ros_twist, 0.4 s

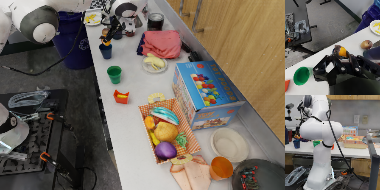R 449 486 143, -60 19 -78, 32 95 -2, 44. Camera 539 -469 800, 8 62 -78, 99 -12 0

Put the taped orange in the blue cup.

twist: {linear: {x: -0.001, y: 0.001, z: -0.002}, angular: {x: 0.02, y: 0.00, z: -0.01}}
gripper: {position: 0.005}
